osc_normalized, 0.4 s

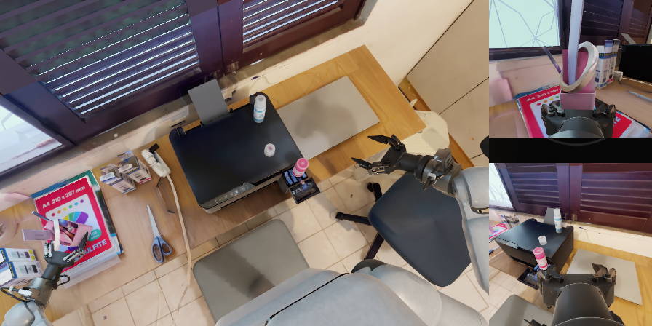R 297 -452 286, 75 31 -59, 38 -92 0, 89. L 539 489 52, 74 -60 -30, -63 -78 0, 88. Camera 180 6 1140, 27 -14 -95, -47 -88 0

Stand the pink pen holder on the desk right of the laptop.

[0.000, 0.000, 0.000, 0.000, 0.000, 0.000, -1.00, 0.000, 0.000, 0.000, 0.001, -0.001, -0.003, 0.15]
